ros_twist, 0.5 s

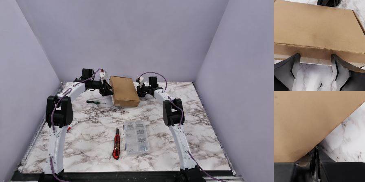R 626 -71 19, 42 80 -43, 88 -47 0, 0. L 574 113 115, 27 -89 -36, -94 -32 9, 60. Camera -126 -44 816, 70 -3 -71, -2 -100 2

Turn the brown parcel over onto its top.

right_twist: {linear: {x: 0.000, y: -0.002, z: 0.000}, angular: {x: 0.00, y: 0.00, z: 0.00}}
right_gripper: {position: 0.000}
left_twist: {linear: {x: 0.005, y: -0.017, z: 0.024}, angular: {x: 0.00, y: 0.01, z: 0.01}}
left_gripper: {position: 0.060}
